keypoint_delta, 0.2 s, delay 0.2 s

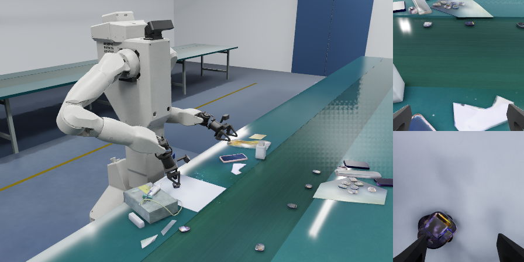R -101 848 1600, 34 94 7, 20 0 -98, 64. L 209 742 1926, 78 38 -50, -54 0 -84, 89. Camera 904, 0 34 94, 100 0 0

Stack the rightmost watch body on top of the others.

R507483444510501488493500494
